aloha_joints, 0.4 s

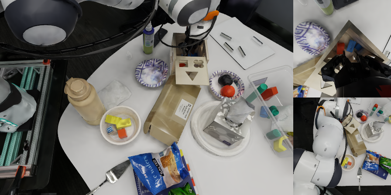R joints -1 52 24 -79 -24 126 86, 703 205 89, 0 0 -100, 85 53 0, 38. Camera 479 -322 739, 3 45 -89, 100 -7 0
[-0.025, 0.906, 0.419, -1.372, -0.411, 2.202, 1.498, 0.43]

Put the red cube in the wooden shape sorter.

[-0.043, 0.843, 0.445, -1.381, -0.390, 2.142, 1.486, 0.44]
